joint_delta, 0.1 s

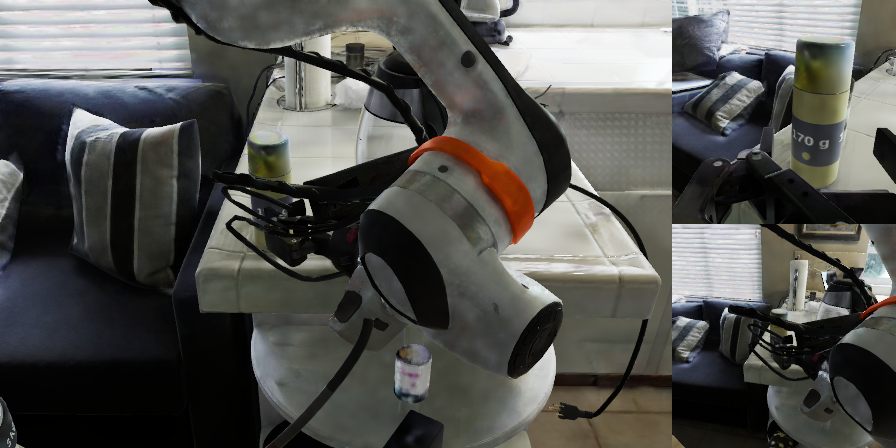R joints -43 15 -19 -133 60 74 25, 366 -165 409, 45 89 -9, 89 -45 1, 74. Camera -187 -509 753, 77 41 -49, 47 -88 0

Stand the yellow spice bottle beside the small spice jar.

R500506498506501496509501
